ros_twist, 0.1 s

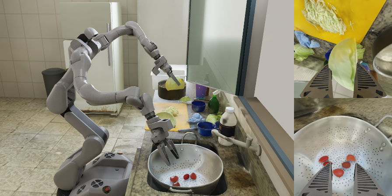R 611 -614 167, 48 -31 -82, -54 -84 0, 69. L 626 142 349, 62 -1 -79, -26 94 -22, 74. Camera 604 -1763 920, -10 93 -34, 99 11 0

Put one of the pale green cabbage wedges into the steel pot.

right_twist: {linear: {x: 0.012, y: -0.020, z: 0.055}, angular: {x: -0.10, y: -0.14, z: 0.01}}
right_gripper: {position: 0.070}
left_twist: {linear: {x: -0.023, y: 0.166, z: 0.011}, angular: {x: 0.11, y: 0.15, z: 0.08}}
left_gripper: {position: 0.034}
